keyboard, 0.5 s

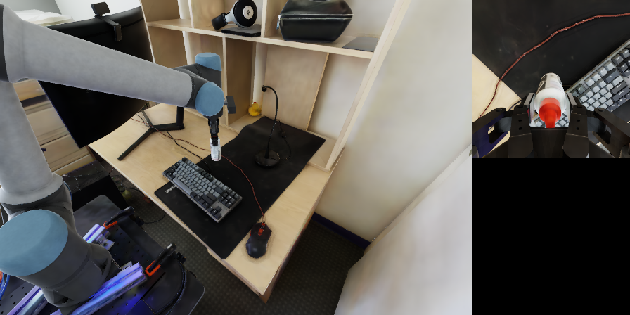R -87 449 626, -1 100 -1, 11 -1 -99, 38. Camera 630, 0 66 75, 100 0 0

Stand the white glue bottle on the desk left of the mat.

> a1 x38
